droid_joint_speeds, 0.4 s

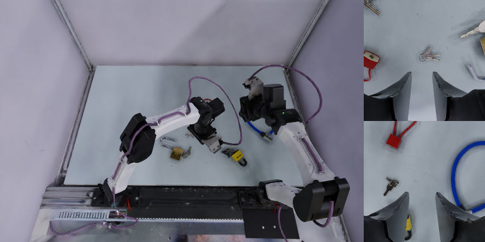R joints 10 67 59 -35 -12 -11, 315 -226 198, 68 31 -66, 42 -91 0, 36. L joints -54 123 105 -67 1 87, 280 -34 82, 4 -10 -99, -62 78 -11, 27. Camera -186 26 966, 51 1 -86, 1 -100 0

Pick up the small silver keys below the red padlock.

[0.00, 0.00, 0.00, 0.00, 0.00, 0.00, 0.58, -0.03, 0.09, -0.14, 0.19, -0.05, 0.07, 0.70]
